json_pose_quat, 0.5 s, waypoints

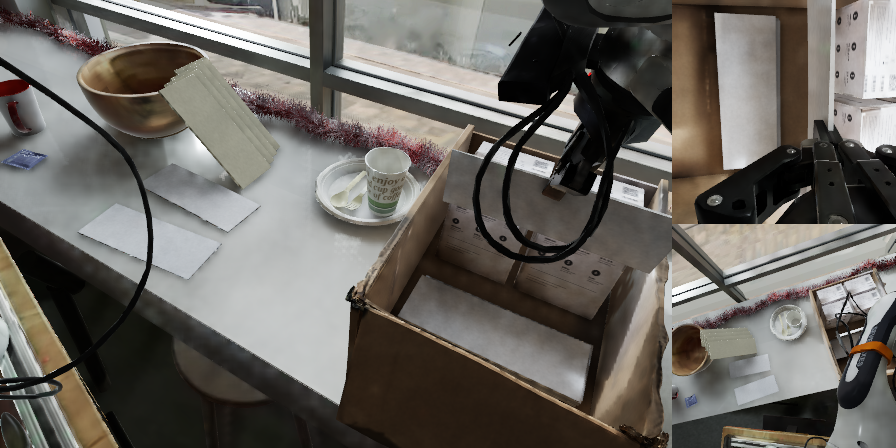R 602 -422 291, 18 22 -96, 93 28 24, 3. Camera 134 -542 603, 52 53 -68, 73 -69 2
{"arm": {"position": [0.602, -0.422, 0.291], "rotation": [0.010, 0.585, 0.798, 0.144], "gripper": 0.003}}

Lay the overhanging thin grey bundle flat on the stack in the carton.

{"arm": {"position": [0.599, -0.417, 0.150], "rotation": [0.013, 0.585, 0.799, 0.141], "gripper": 0.000}}
